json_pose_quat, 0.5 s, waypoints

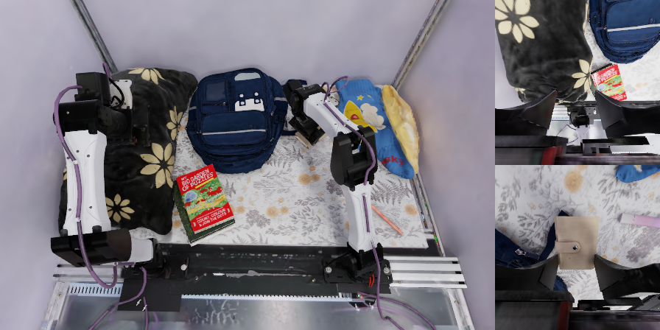R 455 -187 71, 28 -41 -87, -79 -62 4, 73. L 272 335 297, 56 0 -83, 0 -100 -1, 83. Camera -186 4 946, 51 2 -86, 2 -100 -2
{"right": {"position": [0.455, -0.187, 0.071], "rotation": [0.128, 0.871, -0.419, 0.222], "gripper": 0.073}, "left": {"position": [0.272, 0.335, 0.297], "rotation": [0.003, -0.957, 0.003, -0.291], "gripper": 0.083}}

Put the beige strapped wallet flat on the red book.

{"right": {"position": [0.454, -0.188, 0.082], "rotation": [0.122, 0.870, -0.421, 0.226], "gripper": 0.033}}
